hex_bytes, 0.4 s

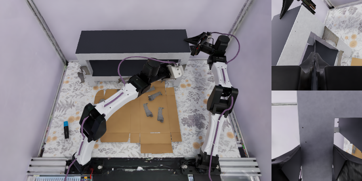R 269 672 727, -81 -1 59, -1 100 0, 50. L 172 666 555, 83 17 53, 32 65 -69, 2. Camera 977, -2 85 52, 100 2 0

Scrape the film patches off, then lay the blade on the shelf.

8048007FA800800800E7883C8268A181D79289EFFF
